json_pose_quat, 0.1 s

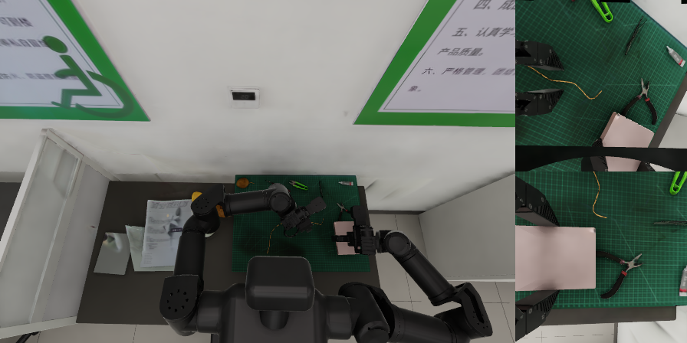R 262 -345 38, 17 1 -98, 4 -100 -1, 95. L 325 -166 52, 15 -25 -96, -87 -50 0, 32. Camera 71 45 1221, 39 0 -92, 2 -100 1
{"right": {"position": [0.262, -0.345, 0.038], "rotation": [0.005, -0.996, -0.019, -0.087], "gripper": 0.095}, "left": {"position": [0.325, -0.166, 0.052], "rotation": [0.072, 0.856, -0.495, 0.129], "gripper": 0.032}}

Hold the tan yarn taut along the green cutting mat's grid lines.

{"right": {"rotation": [0.005, -0.996, -0.018, -0.087], "gripper": 0.084}, "left": {"position": [0.302, -0.140, 0.051], "rotation": [0.067, 0.884, -0.446, 0.124], "gripper": 0.036}}
